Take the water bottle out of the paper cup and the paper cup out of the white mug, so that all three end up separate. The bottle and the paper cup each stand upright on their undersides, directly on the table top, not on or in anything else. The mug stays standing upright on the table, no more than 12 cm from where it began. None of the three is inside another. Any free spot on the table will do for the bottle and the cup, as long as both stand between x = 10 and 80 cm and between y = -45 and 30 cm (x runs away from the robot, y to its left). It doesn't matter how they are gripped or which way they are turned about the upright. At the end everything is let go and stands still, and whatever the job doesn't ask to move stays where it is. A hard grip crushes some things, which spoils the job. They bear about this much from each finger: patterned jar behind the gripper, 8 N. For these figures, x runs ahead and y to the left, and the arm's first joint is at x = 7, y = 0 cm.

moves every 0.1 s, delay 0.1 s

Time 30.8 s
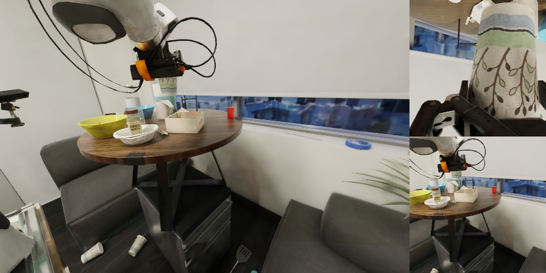C521 R464489399499542591400505497080e388447254

R513516457498510506500
R511516460498509506500
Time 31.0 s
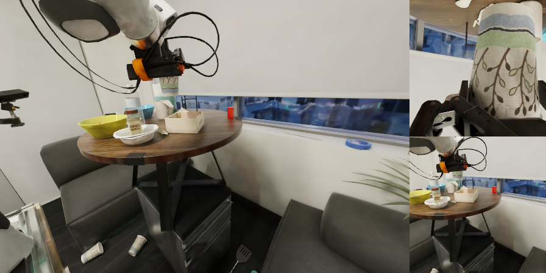C521 R466489394503541591400505501080e384448251

R512516459497509506500
R513516458497510506500
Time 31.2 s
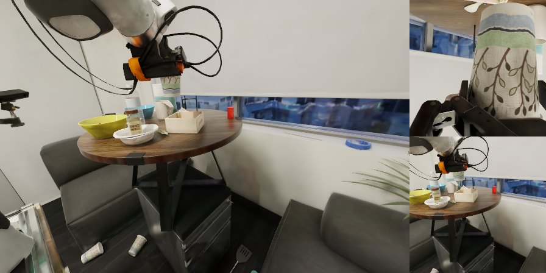C521 R469489387507541591400505506080e381449249

R511517461497509506500
R511523460498510507500
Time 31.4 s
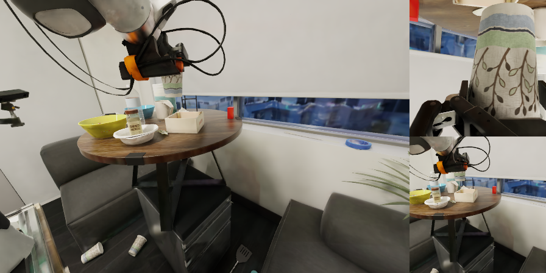C521 R472489381512541590401505511080e378450247

R511529460498511507500
R508531467498510507500
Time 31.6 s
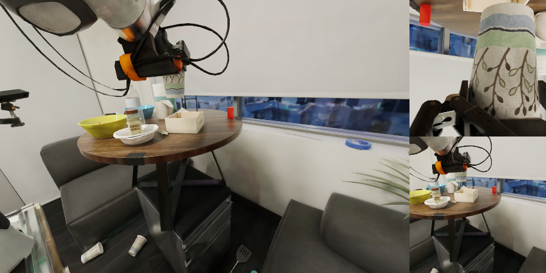C521 R475490376516541590401505515080e374451245

R505542475498511507500
R502552482499511507500
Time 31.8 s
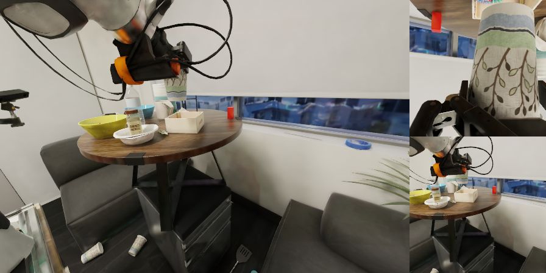C521 R477492371521541589402505521080e372451244

R500553488499510507500
R497558492499509507500
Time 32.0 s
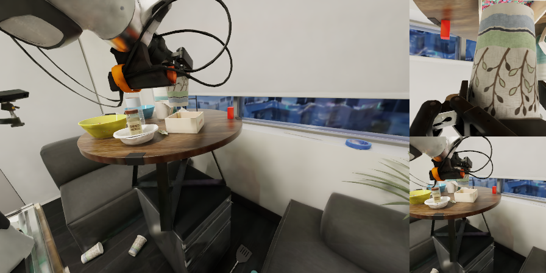C521 R479497368526542587404505527080e371452243

R496559497500509506500
R496553499501508505500
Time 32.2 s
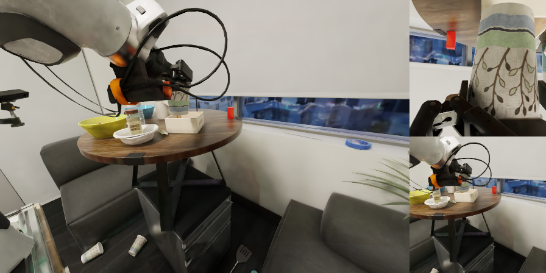C521 R479503367530543585405505531080e373453242

R495553501502505506500
R495552501502503506500
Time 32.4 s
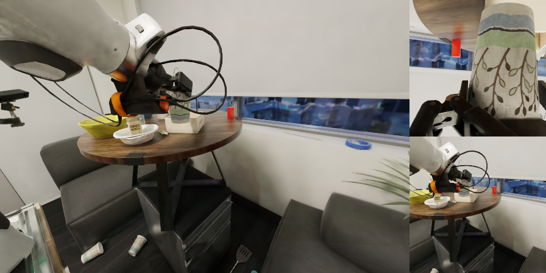C521 R479508366534544583406505535080e375454242

R496545499502501506500
R496537498502501506500
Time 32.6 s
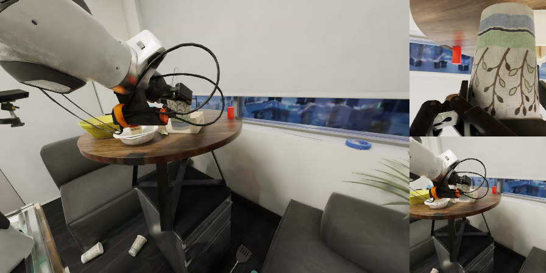C521 R479516367535544583407505537080e380457240

R496529498502501505500
R497525497502501505500
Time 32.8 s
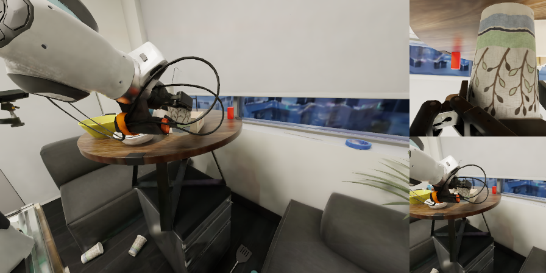C521 R479520367535544583407504537080e383459239

R497525497502501505500
R497525497501500505500
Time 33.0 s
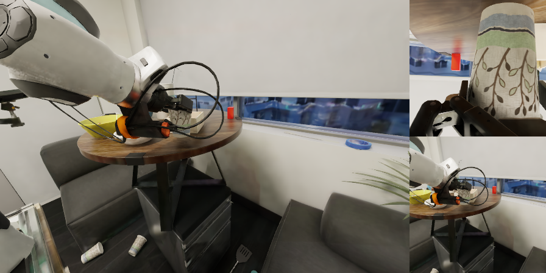C521 R479521367535543583407504537080e385461238

R497526497501500504507
R497527497501500504507
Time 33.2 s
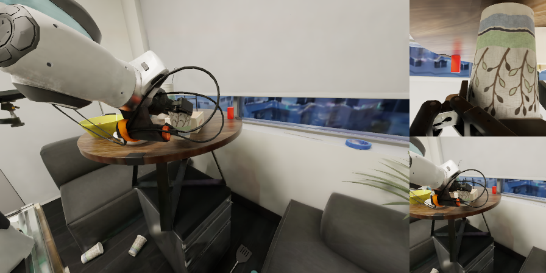C521 R479523367535543583407503537080e386462237

R496530496501501504507
R496533496501501504500
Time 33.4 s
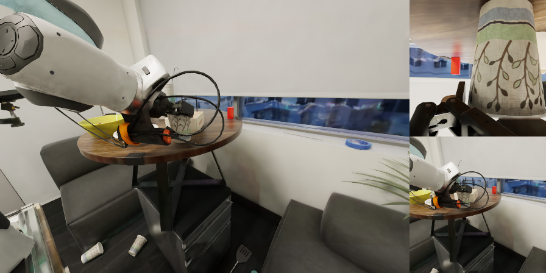C521 R479525367535543583407504537087e388463237

R491529486501500504500
R487524477501500504500
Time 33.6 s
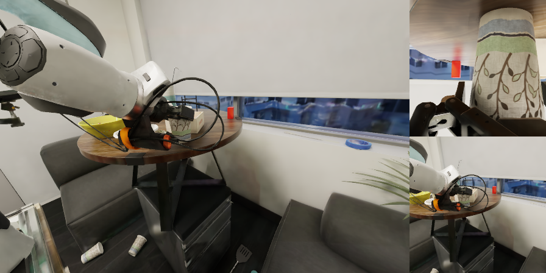C521 R479528367535543583407503537087e389465236

R484508466500500504500
R481495459500500503500e432485497
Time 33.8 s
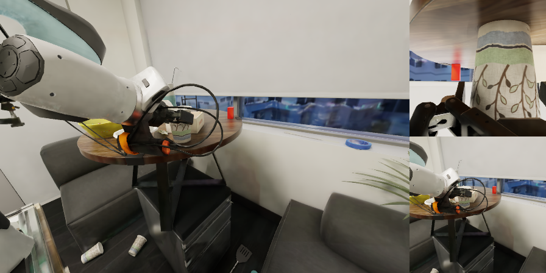C521 R478530365535543583407503537087e388466234

R479475458500500503500
R479462459499500504500
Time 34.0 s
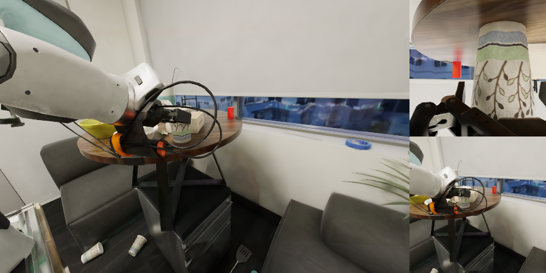C521 R477528362535542584407503537087e383466233

R480465466499501506500
R483474473498501508500
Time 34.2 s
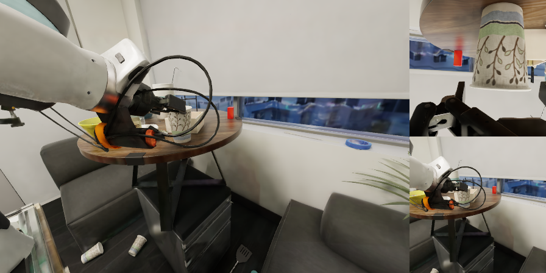C521 R474517354536540585407506536087e366463234

R488495484498501509500
R491509493498501509500
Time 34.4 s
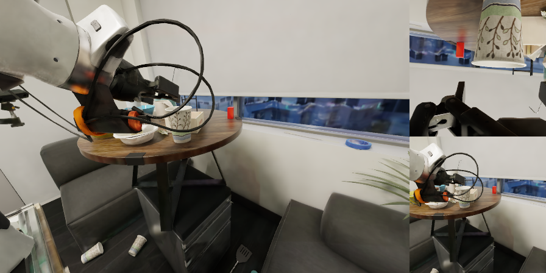C521 R473510351536540584407507537087e356461235

R494518499499500509500
R494520502499500510500
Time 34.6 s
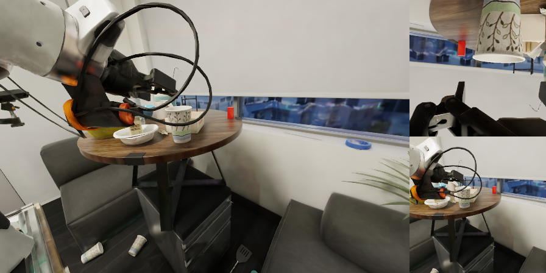C521 R472508349537540584408507537087e352460237

R495520502499500510500
R495520501500500510500
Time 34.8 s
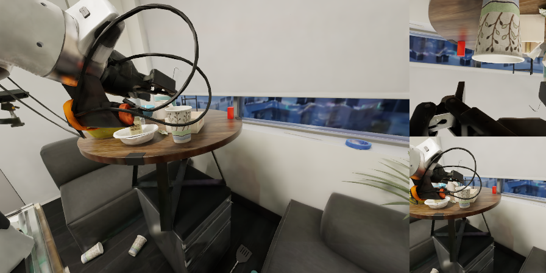C521 R472508349537541584407507537087e352460237

R498518500499500508500
R501516498498500505500
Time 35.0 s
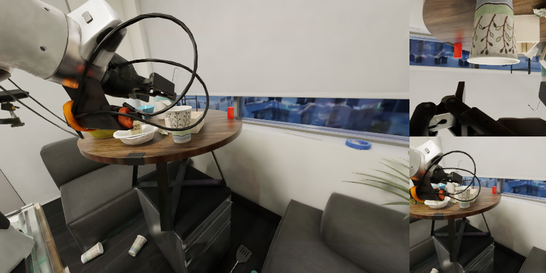C521 R470509350535541584407503537087e352460237

R502511497498501503500
R503505498
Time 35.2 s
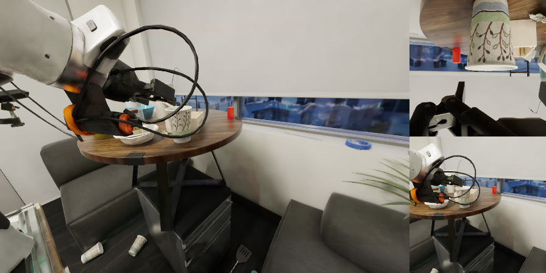C521 R470512350534543584407501537087e352459238

R503500498
R503497498
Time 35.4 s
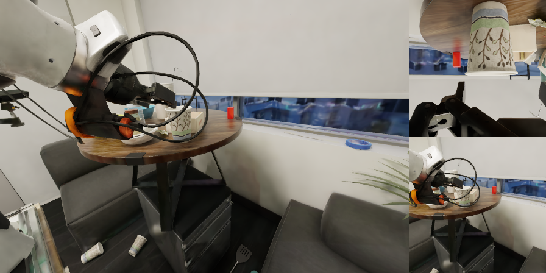C521 R470514349533544583407500537087e353458239

R502496498
R501496499
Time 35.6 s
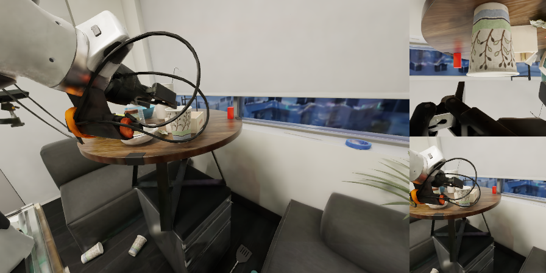C521 R471513349534545583407500537087e353458239

R500497500
R499498501
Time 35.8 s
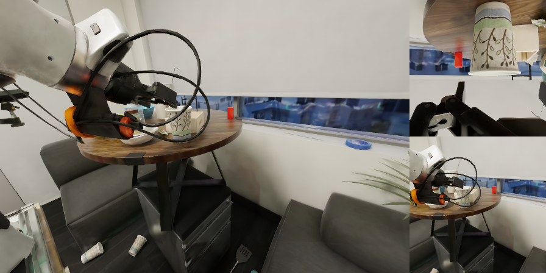C521 R471513349534544583407500538087e353458239

R499498501
R498499501
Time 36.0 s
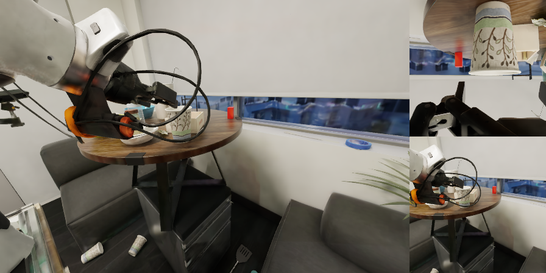C521 R471513349534544583407500538087e353458239

R499499501
hold
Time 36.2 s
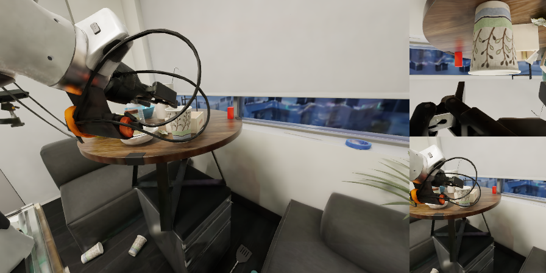C521 R471513349534544583407500538087e353458239

hold
hold
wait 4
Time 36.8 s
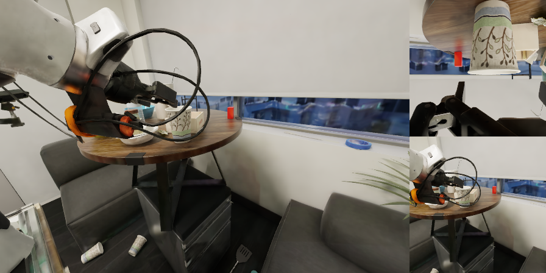C521 R471513349534544583407500538087e353458239

hold
hold
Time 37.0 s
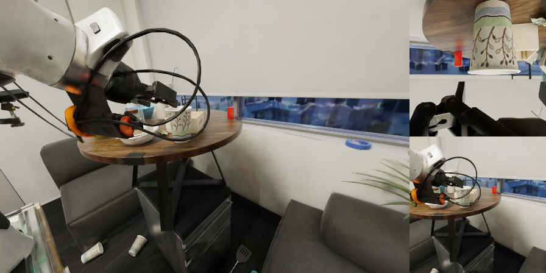C521 R471513349534544583407500538087e353458239

hold
hold
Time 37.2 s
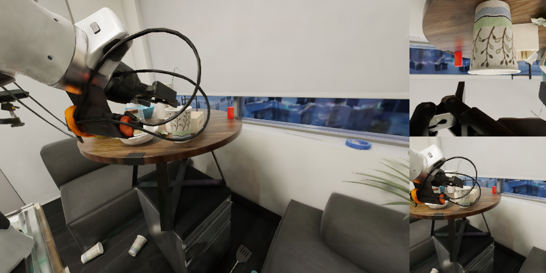C521 R471513349534544583407500538087e353458239

hold
hold
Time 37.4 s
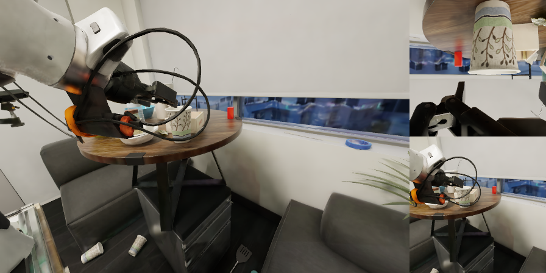C521 R471513349534544583407500538087e353458239

done
